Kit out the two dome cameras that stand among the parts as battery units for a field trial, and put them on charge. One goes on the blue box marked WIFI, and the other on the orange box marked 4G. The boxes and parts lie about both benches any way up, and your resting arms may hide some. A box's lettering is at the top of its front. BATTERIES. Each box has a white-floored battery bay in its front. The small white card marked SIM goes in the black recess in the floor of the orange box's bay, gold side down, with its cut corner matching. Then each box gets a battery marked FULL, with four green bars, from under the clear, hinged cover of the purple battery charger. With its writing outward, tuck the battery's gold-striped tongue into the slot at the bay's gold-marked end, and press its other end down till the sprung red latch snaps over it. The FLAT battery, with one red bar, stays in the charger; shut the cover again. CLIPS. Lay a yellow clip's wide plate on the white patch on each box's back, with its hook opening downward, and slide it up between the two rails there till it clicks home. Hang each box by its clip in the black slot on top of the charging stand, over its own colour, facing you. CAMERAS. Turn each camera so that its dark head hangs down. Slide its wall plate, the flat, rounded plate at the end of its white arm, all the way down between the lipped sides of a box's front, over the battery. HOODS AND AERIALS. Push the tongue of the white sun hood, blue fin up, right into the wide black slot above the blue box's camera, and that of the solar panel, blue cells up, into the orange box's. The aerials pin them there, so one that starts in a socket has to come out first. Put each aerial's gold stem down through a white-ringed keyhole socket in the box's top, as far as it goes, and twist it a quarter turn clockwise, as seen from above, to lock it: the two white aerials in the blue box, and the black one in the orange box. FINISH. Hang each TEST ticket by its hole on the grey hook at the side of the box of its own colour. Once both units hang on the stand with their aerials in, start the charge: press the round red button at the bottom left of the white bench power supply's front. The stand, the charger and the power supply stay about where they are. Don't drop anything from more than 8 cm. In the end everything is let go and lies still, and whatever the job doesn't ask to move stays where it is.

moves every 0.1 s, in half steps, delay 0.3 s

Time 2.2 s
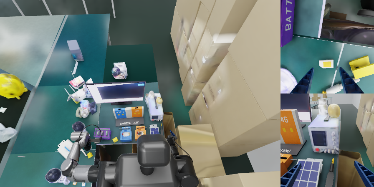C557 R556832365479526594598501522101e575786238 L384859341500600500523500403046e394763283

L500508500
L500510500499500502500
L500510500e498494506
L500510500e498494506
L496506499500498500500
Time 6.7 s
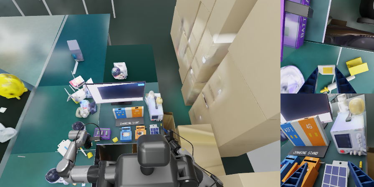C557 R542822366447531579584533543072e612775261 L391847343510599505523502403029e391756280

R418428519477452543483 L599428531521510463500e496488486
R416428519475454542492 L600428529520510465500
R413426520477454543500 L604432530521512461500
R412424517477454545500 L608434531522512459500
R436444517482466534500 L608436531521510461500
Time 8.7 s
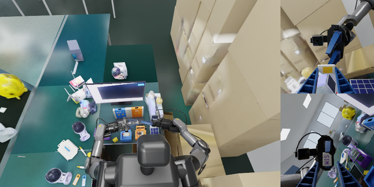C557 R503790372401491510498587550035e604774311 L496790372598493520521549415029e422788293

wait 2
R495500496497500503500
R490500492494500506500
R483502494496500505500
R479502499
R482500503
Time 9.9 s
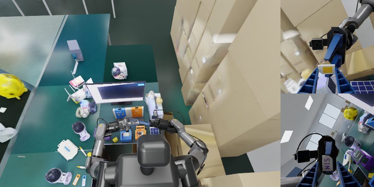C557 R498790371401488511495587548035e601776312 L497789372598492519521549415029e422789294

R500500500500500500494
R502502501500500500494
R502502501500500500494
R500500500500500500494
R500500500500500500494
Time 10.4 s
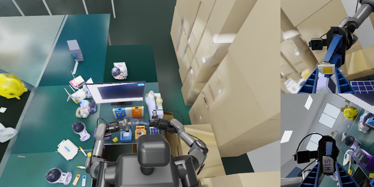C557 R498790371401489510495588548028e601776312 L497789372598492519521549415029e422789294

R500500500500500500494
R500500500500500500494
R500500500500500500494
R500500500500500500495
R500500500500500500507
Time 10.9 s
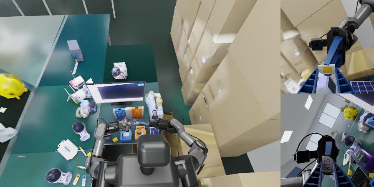C557 R498790371401489510495588548019e601776312 L497789372598492519521549415029e422789294

hold
hold
hold
hold
L500500500500500500517
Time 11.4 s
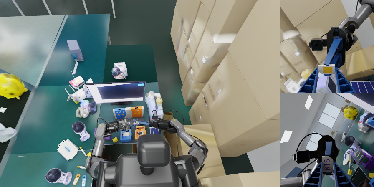C557 R498790371401489510495588548019e601776312 L497789372598492519521549415029e422789294

L500500500500500500517
L500500500500500500511
hold
hold
hold
hold
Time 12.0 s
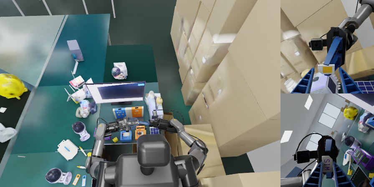C557 R498790371401489510495588548019e601776312 L497789372598492519521549415045e422788293

L478502495
L458504493
L446506491
L447504489
L466502493e475488492
L488502498e485490495
L501504496
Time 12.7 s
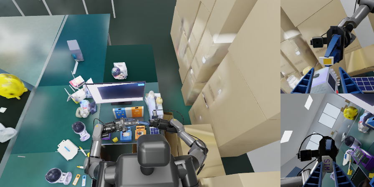C557 R498790371401489510495588548019e601776312 L489790370598492519521549415045e420787292

hold
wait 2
R500518500508494488500 L478514489496492492500
R501536498518488478500 L459528478494484487500
R504554501528480465500 L430548462487472481500
R504568501536474455500 L414556453485464476500
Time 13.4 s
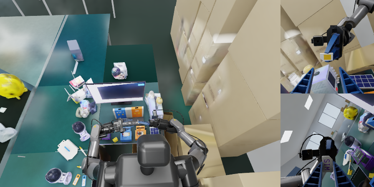C557 R497790371401490509496587548019e601775313 L486790370598491520522549416045e417786290

R504570506539472452500 L406566448482458477496
R504570506537472451500 L405566450482458479500e513502397
R505570504537474451500 L403566449481456481495e515494404
R503570503538474454500 L406570448478456484500
R503570503538472454500 L404568447475454487500
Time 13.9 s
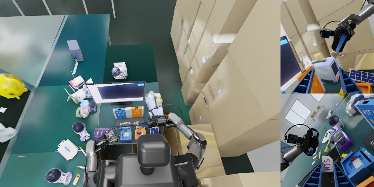C557 R498807370404525491512570571019e598767324 L467802360585478548553534422043e421791268

R502568501537472453500 L404566447474452489500
R500566500537470453500 L404564447475452492500
R498568499538470454500 L406564448473452493500
R497568501538470454500 L404566447470454496500
R499568497537470453500 L404564445469454498500
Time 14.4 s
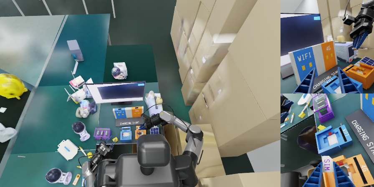C557 R500827370427567486515536592019e591757334 L442819347555482581583512446040e427789246

R498576499530476461500 L404562445468454500500
R496586499525480470500 L407562444466456501500
R502574501511490485500 L430544458474468502500
R499552497 L456526473485480501500
R503528503 L481512487494492500500e495490490
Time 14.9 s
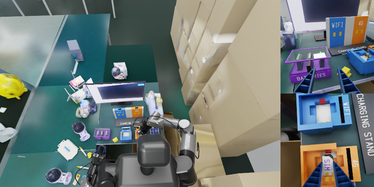C557 R500847370461592498501503600019e578752341 L418836335517507598599500483040e436784232

R500510500 L496504494e491492495
hold
hold
hold
hold
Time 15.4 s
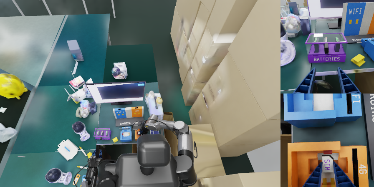C557 R501856370466594499498500600019e572757340 L410841330505517598600500495040e438781227

R500502500
R500506500501500498500
R502508501
R504510499501500496500
R504510499
R503510499
R502508501
R502508501
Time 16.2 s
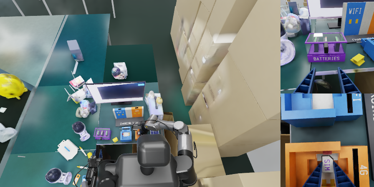C557 R501858370467594500498500600019e571757340 L410841330505517598600500495040e438781227

R500500500
R500500500
hold
hold
hold
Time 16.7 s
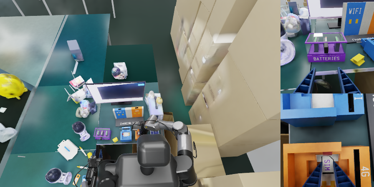C557 R500859370467594500498500600019e571758340 L410841330505517598600500495040e438781227

hold
R504498501
R504498501
R504498501
R503498503
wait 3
R499500502500500500514
R500500500500500500507
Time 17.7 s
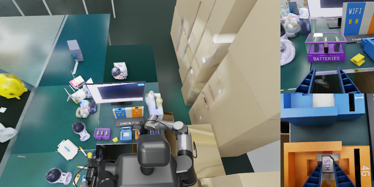C557 R501859370467594500498500600019e571758340 L410841330505517598600500495040e438781227

hold
hold
hold
hold
hold
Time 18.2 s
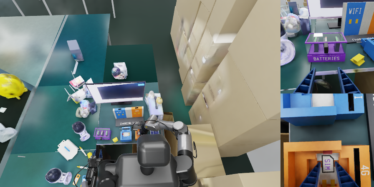C557 R501859370467594500498500600027e571758340 L410841330505517598600500495040e438781227

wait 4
R502494501 L501504517
R504488501 L501506534
R508456501 L503508560
R510428501 L503512573
R504428506 L506508559
R503444505 L505506537
R500470500 L501504517
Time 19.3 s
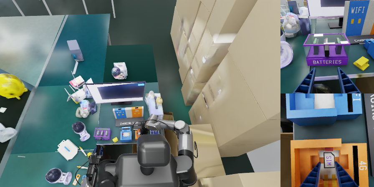C557 R502853369467595499498500600026e573755341 L410843338504518598600500496040e436783231

R499490502 L500500506
hold
hold
hold
hold
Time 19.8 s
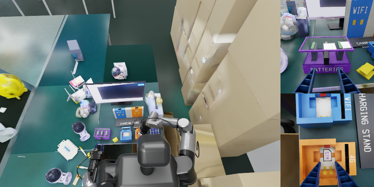C557 R503844370467594500498499600026e577749342 L410844344505517598600500495040e435786236

L501506523
L502510545502498501500
L505506548
L504506539
L501506530
L502504526
L502504520
L501504515
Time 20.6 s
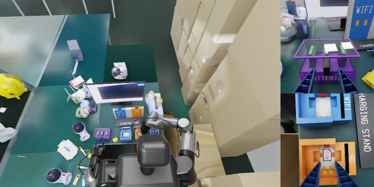C557 R503844370467594500498499600026e577749342 L411846353504517599600500496040e434789241

L501502509
L502502507
L501500504500500500495e489496501
L501500503500500500495e490496499
L500502500498500499494
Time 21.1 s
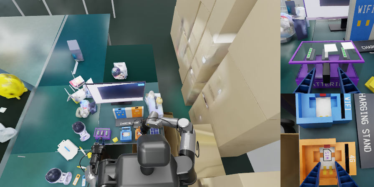C557 R503844370467594500498499600026e577749342 L411846357504517599600500496040e434791244

L500502500500500500494
L500500500500500500494
L500500500500500500494
L500498500500500500494
L500500500500500500494
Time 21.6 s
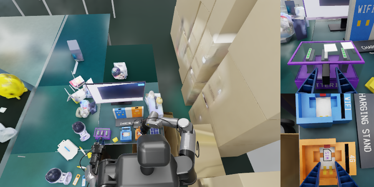C557 R503844370467594500498499600026e577749342 L411846357504517599600500496031e432790244

L500500500500500500494
L500500500500500500494
L500500500500500500494
L500500500500500500494
L500500500500500500494
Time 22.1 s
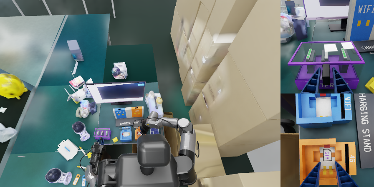C557 R503844370467594500498499600026e577749342 L411846357504517599600500496020e432790244

L500500500500500500495
hold
hold
hold
hold
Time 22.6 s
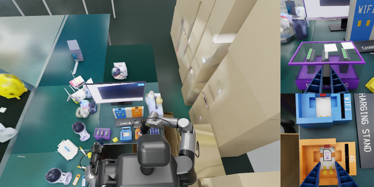C557 R503844370467594500498499600026e577749342 L411846357503517599600500496012e432790244

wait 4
L501492504492500499500
L501482511481500500500
L501472515479500501500
L503470518478502503500
L502464526472502503500
L502460532466502501500
L503462537465502503500
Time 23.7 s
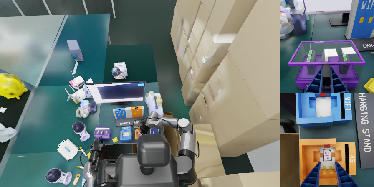C557 R503844370467594500498499600026e577749342 L411844359503530595600499497012e423783242

L503464541465504505500
L504468546463504505500
L503472547463502503500
L502476551463502503500
L502480551463502503500
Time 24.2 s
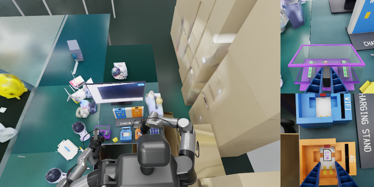C557 R503844370467594500498499600026e577749342 L411836367503559581600499497012e394759257

L502486551463500503500
L503490554463500503500
L503498556462500500500
L503502554462498500500
L504506546468498500500
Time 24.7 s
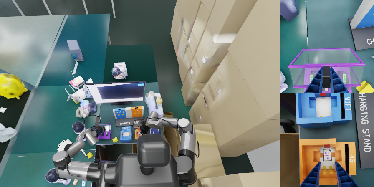C557 R503844370467594500498499600026e577749342 L411833378502583556600500496012e388739289

L503506537474498502500
L503506528479498501500
L503506524483500501500
L503506522484500499500
L502506520484498499500
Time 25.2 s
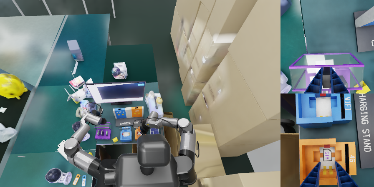C557 R503844370467594500498499600026e577749342 L412834389501596529600500496012e398745310

L502502513492498499500
L503500505
hold
hold
hold
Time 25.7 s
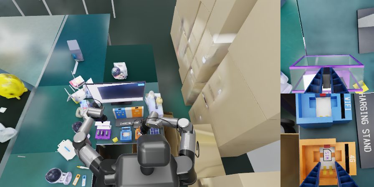C557 R503844370467594500498499600026e577749342 L412836393501598518600500496012e407748320

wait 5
L501498503500500500518
L501498503500500500518
L500500500500500500511
hold
hold
hold
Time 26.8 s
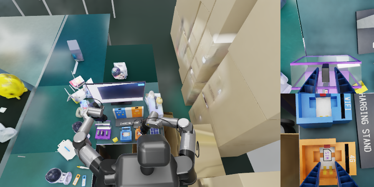C557 R503844370467594500498499600026e578749342 L412835393501598518600500496029e407748320

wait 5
R522494484498510506500 L498470493
R542490469495520509500 L499442489
R576486454494534513500 L499432485496516507500
R591480441494546517500 L501438477489532513500
R606478440495550515500 L500464475484546522509
R607476445495552515500 L494488473482554528509
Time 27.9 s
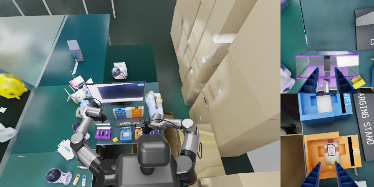C557 R508842366463593502509502600026e587748339 L412829391500599517600501495029e405745319

R611472458498554514500 L500506468480558529510
R614472466501556511500 L499508470480558529505
R615472483504554508500 L502516469478558529508
R616472494506552506500 L499520470478558529506
R615470517510548501500 L500528468478558529507
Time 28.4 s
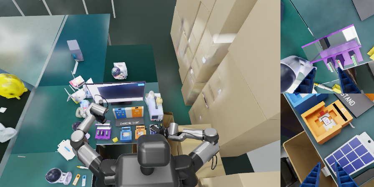C557 R534836355455587520553508584026e616741319 L410823383483598505585517451041e406741321

R611470528509542497500 L499532470480558529505
R601470550510532495500 L500542468478560529500
R594470565511524493500 L499548466477560530500
R567476558508516494500 L497554465477558530500
R541484541505508497500 L499560466478558529500
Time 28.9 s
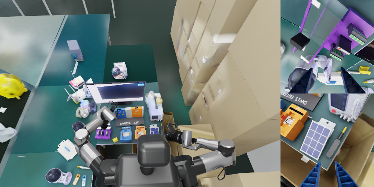C557 R562828359467584544584505555026e629731299 L409829376459591502542521412051e409744323

R517490520 L499548472483542520500
R508494509e503506491 L502534480487528513500
R501496504e503508491 L502514494496514507500
L505506497
L502500501
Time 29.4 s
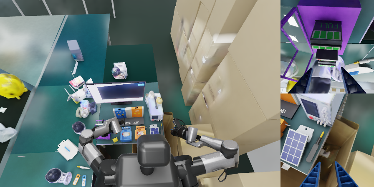C557 R574824369474582550589500547026e629726297 L408841369442581510495509401051e412751323

hold
hold
hold
hold
hold
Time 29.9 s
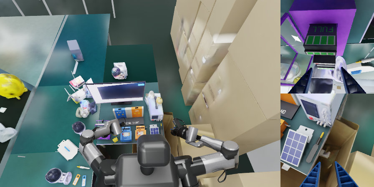C557 R574824369473582550589500546026e630727296 L408843368441580511491508401051e413752323

L488512504
L476524509
L473528504
L481524500
L487518500
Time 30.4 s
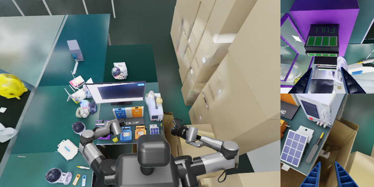C557 R574824369474582551589500546026e630727296 L407844369441580512491508401051e413753323

L489514501
L493510502
L494508500
L498506499500500500471
L498502499498500499471
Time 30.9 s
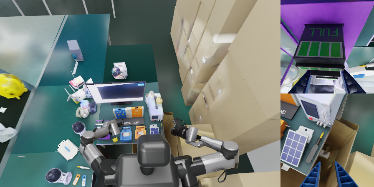C557 R574824369474582551589500546026e630727296 L403849370440579512491508401051e413755322

L500502500500500500482
L500502500501500498482
L500502500500500500482
hold
hold
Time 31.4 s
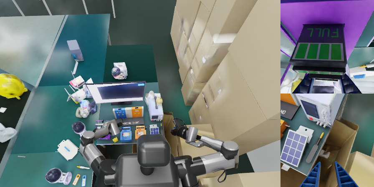C557 R574824369474582551589500546026e630727296 L402849370440579512491508401041e413755322

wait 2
L500488500
L500476500
L501440503
L499414502
L500386506503500497490
L503372505505500497490
L518396508530498491490
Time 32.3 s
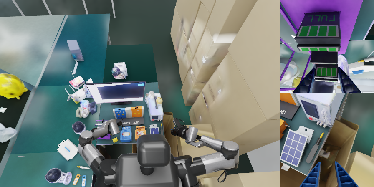C557 R574824369474582551589500546026e630727296 L402842369440579511491507401041e410751321

L537432508554498482490
L544462500559502475490
L545474498558504471490
L547482497554508465490
L550486495550510462490
